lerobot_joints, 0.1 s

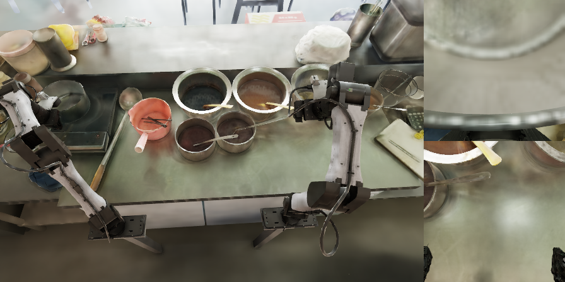R joints -14 78 98 -84 -6 -13, 275 -377 298, 44 0 -90, 0 -100 0, 94. L joints 35 129 129 -83 7 38, 382 581 145, 16 -3 -99, -6 -100 2, 23. Camera -193 -22 959, 50 -3 -87, -6 -100 0
{"right_j1.pos": -14.3, "right_j2.pos": 77.6, "right_j3.pos": 97.8, "right_j4.pos": -84.4, "right_j5.pos": -5.9, "right_j6.pos": -12.7, "right_grip.pos": 100, "left_j1.pos": 35.4, "left_j2.pos": 128.5, "left_j3.pos": 128.5, "left_j4.pos": -83.2, "left_j5.pos": 7.0, "left_j6.pos": 38.0, "left_grip.pos": 24}

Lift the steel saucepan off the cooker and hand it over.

{"right_j1.pos": -14.3, "right_j2.pos": 77.6, "right_j3.pos": 97.8, "right_j4.pos": -84.4, "right_j5.pos": -5.9, "right_j6.pos": -12.7, "right_grip.pos": 100, "left_j1.pos": 34.8, "left_j2.pos": 125.7, "left_j3.pos": 133.9, "left_j4.pos": -88.8, "left_j5.pos": 9.5, "left_j6.pos": 37.9, "left_grip.pos": 0}
